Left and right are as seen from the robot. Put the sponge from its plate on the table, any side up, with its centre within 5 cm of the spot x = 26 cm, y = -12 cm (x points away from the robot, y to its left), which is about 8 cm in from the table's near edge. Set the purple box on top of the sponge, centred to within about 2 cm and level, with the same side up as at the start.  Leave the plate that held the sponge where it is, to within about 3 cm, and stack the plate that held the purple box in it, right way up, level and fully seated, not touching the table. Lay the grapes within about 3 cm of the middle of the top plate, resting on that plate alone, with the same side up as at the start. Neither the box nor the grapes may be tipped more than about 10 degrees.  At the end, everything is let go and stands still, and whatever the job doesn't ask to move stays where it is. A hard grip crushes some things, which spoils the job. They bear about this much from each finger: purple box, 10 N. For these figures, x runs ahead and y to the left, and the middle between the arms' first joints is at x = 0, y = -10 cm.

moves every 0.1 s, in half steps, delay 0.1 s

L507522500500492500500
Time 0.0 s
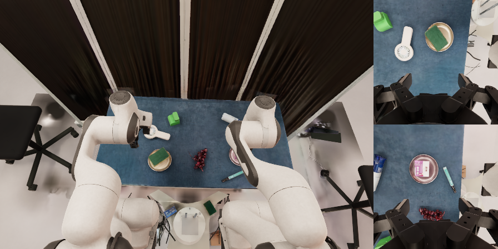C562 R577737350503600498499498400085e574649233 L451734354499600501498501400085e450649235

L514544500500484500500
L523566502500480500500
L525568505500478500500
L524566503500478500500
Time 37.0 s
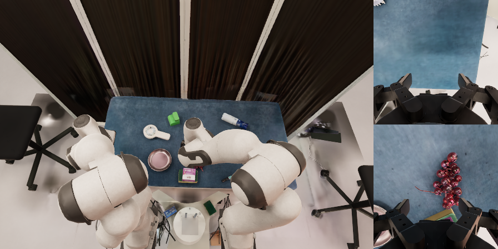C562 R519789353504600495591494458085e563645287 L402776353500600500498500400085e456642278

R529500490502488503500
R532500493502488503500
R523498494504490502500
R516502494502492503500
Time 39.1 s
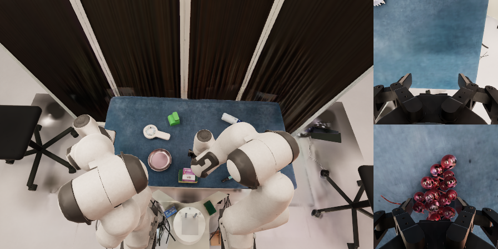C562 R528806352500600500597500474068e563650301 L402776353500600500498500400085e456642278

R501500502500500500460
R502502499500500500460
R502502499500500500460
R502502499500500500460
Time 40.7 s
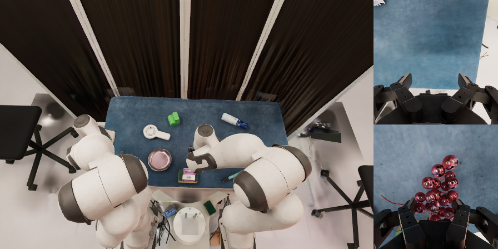C562 R528792352500600500597500474060e565644284 L402776353500600500498500400085e456642278

R490478499
R477456498
R455446497
R443454495
R436472495
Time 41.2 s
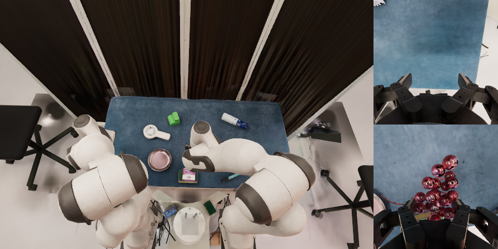C562 R522784352500600501597500474060e565643278 L402776353500600500498500400085e456642278

R436480497
R428488497
R427496499
R430500499
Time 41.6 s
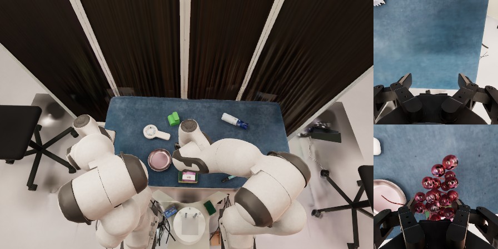C562 R508780351500600500597501474060e563643278 L402776353500600500498500400085e456642278

R431502498
R428502497
R427502499
R428504500
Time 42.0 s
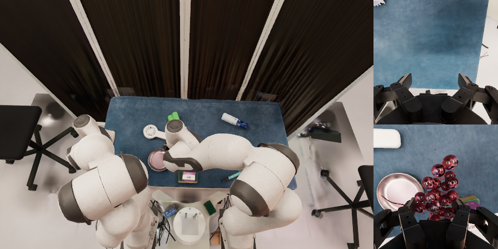C562 R493779350499600500597501474060e560645285 L402776353500600500498500400085e456642278

R430504499
R428510497
R428512497
R434526499
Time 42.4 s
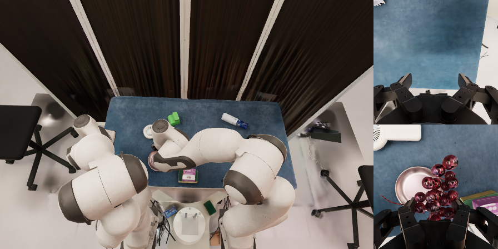C562 R479780350499600500597501474060e555648294 L402776353500600500498500400085e456642278

R440534500
R458554502
R472558502
R489546502
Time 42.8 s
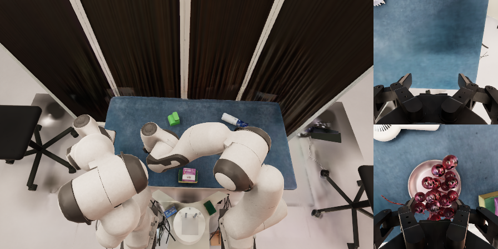C562 R468788349500600500597500474060e549654303 L402776353500600500498500400085e456642278

R492534503
R492528503
R492534498
R494528499
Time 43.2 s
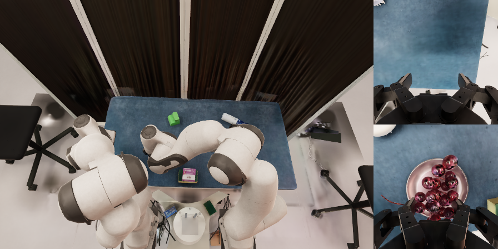C562 R467795349500600500597500474060e546658307 L402776353500600500498500400085e456642278

R497518502
R498514501
R497520499
R497520499
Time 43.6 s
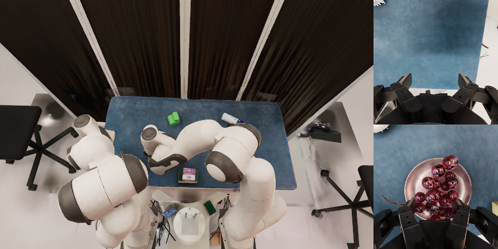C562 R467799349500600500597500474060e545660309 L402776353500600500498500400085e456642278

R496518501
R497516499
R497512499500500500520
R498506501500500500520
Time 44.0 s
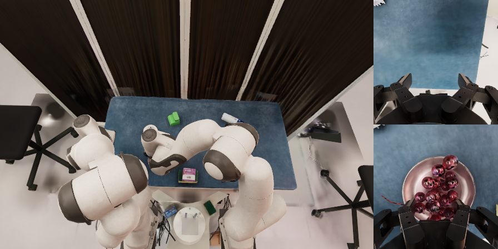C562 R466802349500600500597500474060e544661311 L402776353500600500498500400085e456642278

R498502501500500500520
R499502498500500500513
R499504498500500500505
hold
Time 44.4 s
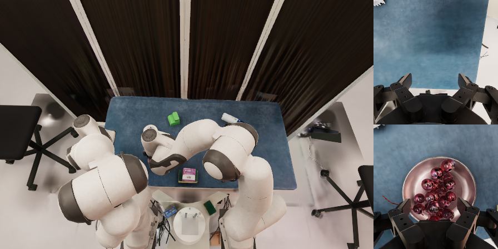C562 R466802350500600500597500474080e543661311 L402776353500600500498500400085e456642278

hold
hold
hold
hold
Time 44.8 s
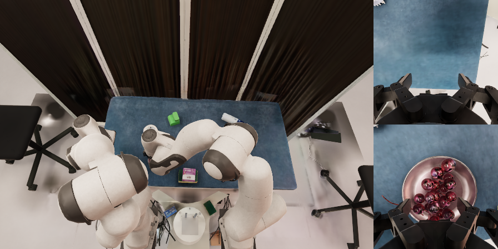C562 R466802349500600500597500474080e543661311 L402776353500600500498500400085e456642278

hold
R500480500
R500458500
R502430499
R505418497
R504418495
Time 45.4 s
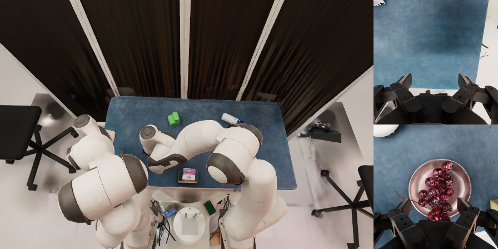C562 R466793350500600501597500474080e546657307 L402776353500600500498500400085e456642278

R504418495
R504430495
R505442497
R502472496
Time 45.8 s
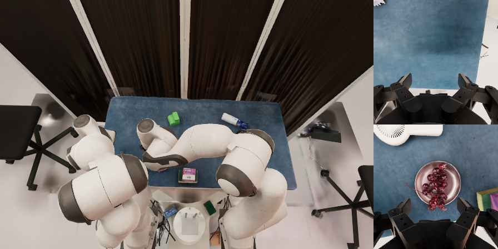C562 R466777350500600501597500474080e551651298 L402776353500600500498500400085e456642278

R502492499
R501504497
hold
hold
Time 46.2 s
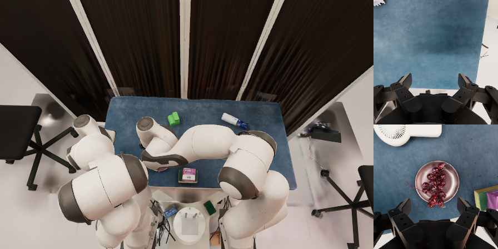C562 R466775350500600500597500474080e552650296 L402776353500600500498500400085e456642278

hold
hold
hold
hold
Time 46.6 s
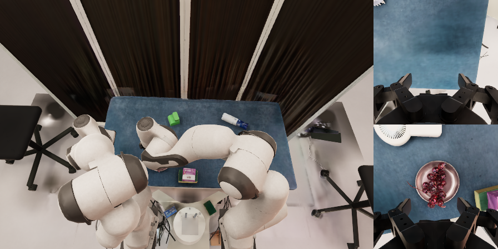C562 R466775350500600500597500474080e552650296 L402776353500600500498500400085e456642278

hold
hold
hold
hold
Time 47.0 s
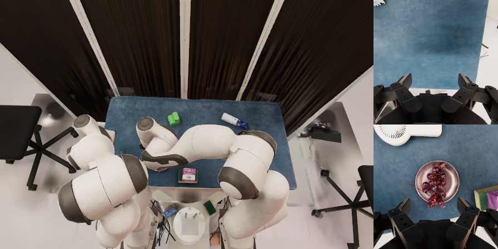C562 R466775349500600500597500474080e552650296 L402776353500600500498500400085e456642278

hold
hold
hold
hold
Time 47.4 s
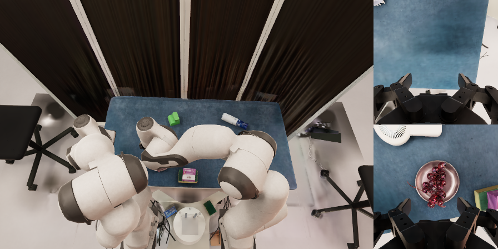C562 R466775349500600500597500474080e552650296 L402776353500600500498500400085e456642278

done
